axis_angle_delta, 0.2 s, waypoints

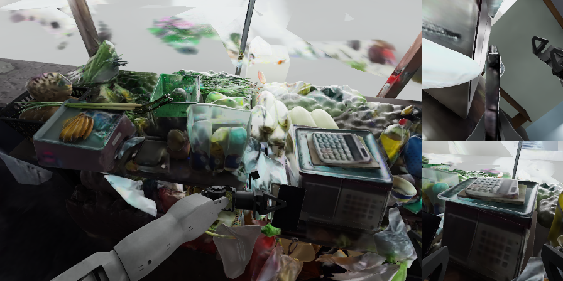R 397 -380 219, 91 39 -14, 40 -92 0, 90. L 486 -100 72, 4 -100 9, -72 4 69, 9. Base. Head 10 47. Camera 145 70 685, 68 11 -73, 17 -98 1

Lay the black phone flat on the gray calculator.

right position: 0.0 0.0 0.0; rotation: -0.83 -0.10 0.54 0.4
left position: -1.0 0.7 2.5; rotation: -0.36 -0.42 0.83 0.6; gripper: 0.0
base: 0.0 0.0 0.0
